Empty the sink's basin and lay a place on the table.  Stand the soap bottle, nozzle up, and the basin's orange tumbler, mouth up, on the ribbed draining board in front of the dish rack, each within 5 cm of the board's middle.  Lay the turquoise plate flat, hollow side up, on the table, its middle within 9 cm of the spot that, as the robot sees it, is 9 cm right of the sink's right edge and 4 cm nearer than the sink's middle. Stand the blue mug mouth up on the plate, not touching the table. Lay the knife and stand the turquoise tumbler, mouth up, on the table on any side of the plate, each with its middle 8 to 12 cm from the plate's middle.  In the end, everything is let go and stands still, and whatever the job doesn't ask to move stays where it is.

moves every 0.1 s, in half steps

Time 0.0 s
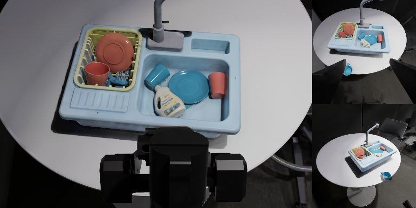C560 R505632305501564576600499499086

R499508513496498500460
R499518527490496501460
R498538558480492503460
R495556584473486503460
R492574610472482505509
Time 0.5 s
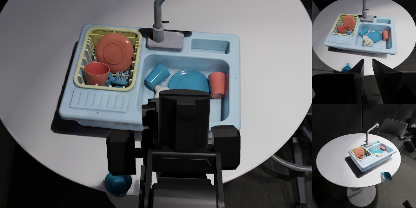C560 R504642318495575566600502506016

R495582621475482509522
R494588622481482510540
R497588622485484510526
R497578605492486507517
R496568589496488507500
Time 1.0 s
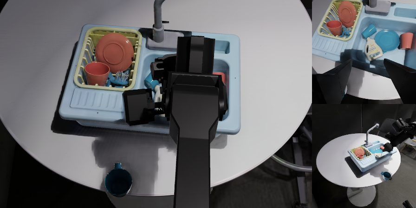C560 R503664346481583553598511518063

R498548558498492504500
R499530538499494502500
R499514518
R502504505
hold
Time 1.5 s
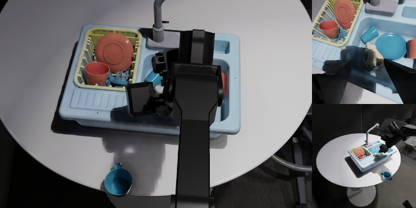C560 R503670353478583552597513522063

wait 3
R497500510501496503500
R494502519503492504500
R497528539503492504500
R497548551503492504500
R499558547501492503500
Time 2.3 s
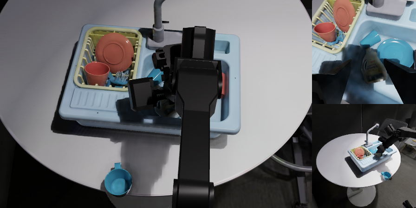C560 R502676360472581551595515528063

R499554538502494501500
R499542527
R498536517501496498500
R497526510498498499500
R497522505497498501500
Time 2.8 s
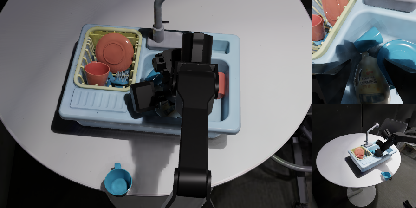C560 R502686365470581551594515531063

R497516505
R496516503496500503500
R497510501
hold
R500500500499500502495
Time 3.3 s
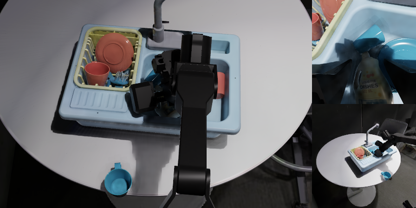C560 R501688366469581550594516531062

R500502500499500502495
R503504499500500500492
R501504498500500500492
R498504499500500500492
R500498500500500500492
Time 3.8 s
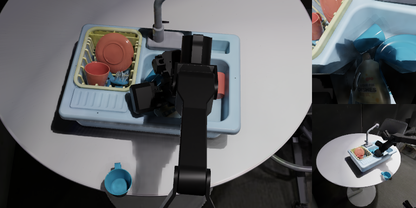C560 R501688365469581550593517531045

R500500500500500500492
R500500500500500500492
R502500501500500500492
R500500500500500500495
R500500500500500500492
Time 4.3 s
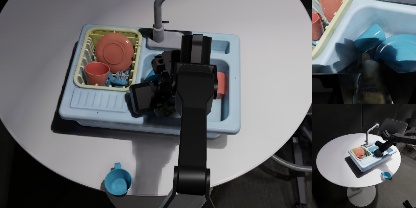C560 R501688365469581549593517532036

R500498500500500500495
R500500500500500500495
R500500500500500500506
hold
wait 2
R500492500497508505500
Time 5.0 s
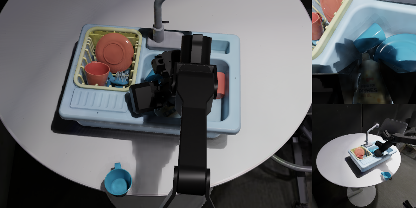C560 R501688365469581549594517531035

R501482498492516510500
R502474501494522511500
R501468503499522511500
R500470504500518509500
R503470504501516507500
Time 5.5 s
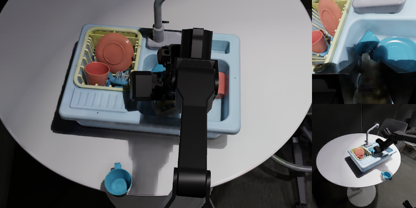C560 R502682366471581552596526514035

R501468503501516507500
R497472501501514507500
R499470497501512507500
R498468495500510504500
R499472490498508504500
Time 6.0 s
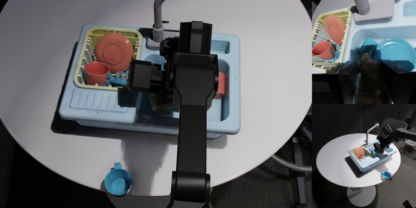C560 R501675366473580554595530503035

R497476489498506504500
R495476484496504503500
R497480480
R496482475495498502500
R493484471493496501500
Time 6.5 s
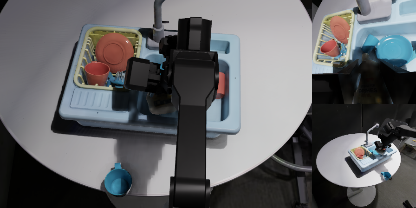C560 R501671362473581553595531500035

R494484465491494500500
R493486459491492500500
R489490449489488499500
R485492439488484498500
R485500423486480497500
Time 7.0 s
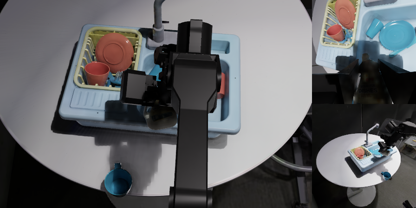C560 R498668348469586540595531506035

R484506413487478499500
R485514423489482499500
R489520437492486498500
R494528453496494495500
R495532463497498494500
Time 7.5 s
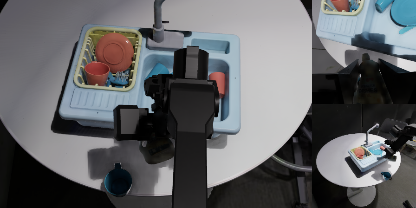C560 R495672332467589530594530515035

R497544476500506491500
R498554483501510489500
R501564494511522488500
R503570504518530487500
R504556509516526491500
